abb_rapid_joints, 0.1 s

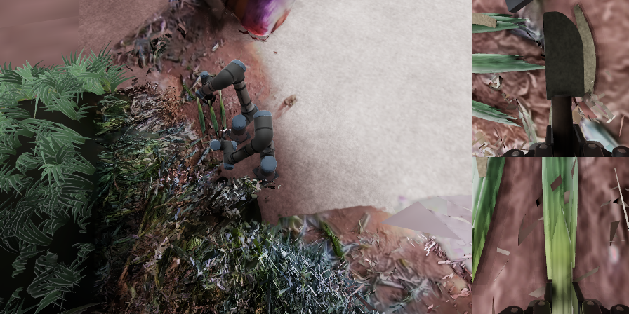R joints -163 -113 -120 -55 102 -147, 52 -632 32, 11 35 -93, 95 -30 0, 22. L joints -121 -100 -135 -25 61 -195, 242 -236 119, -12 -49 -86, 29 81 -51, 22. Camera 555 643 1993, -20 -33 -92, -85 52 0
T_ROB_R: MoveAbsJ [-162.9,-113.1,-119.9,-54.5,101.7,-147.3], vmax, fine, tool0;
T_ROB_R: g_MoveTo 22.4;
T_ROB_L: MoveAbsJ [-120.6,-99.7,-135.2,-25.4,61.0,-194.6], vmax, fine, tool0;
T_ROB_L: g_MoveTo 21.9;

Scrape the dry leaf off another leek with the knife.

T_ROB_R: g_MoveTo 0.0;
T_ROB_L: MoveAbsJ [-120.7,-99.1,-135.0,-25.9,61.1,-194.6], vmax, fine, tool0;
T_ROB_L: g_MoveTo 0.0;
